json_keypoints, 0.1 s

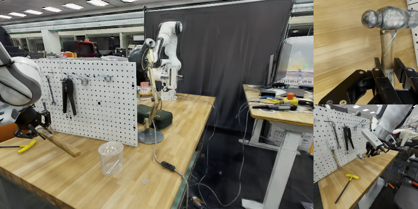R 448 224 114, 48 14 -87, 88 -9 47, 26. Camera 170 -492 444, 82 49 -30, 52 -86 1
{"arm": {"points": [390.7, 206.5, 218.0, 427.8, 225.6, 103.1, 468.1, 221.7, 124.7]}}

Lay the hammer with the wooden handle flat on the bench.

{"arm": {"points": [417.1, 227.7, 186.6, 453.4, 242.3, 72.7, 471.5, 245.1, 80.6]}}
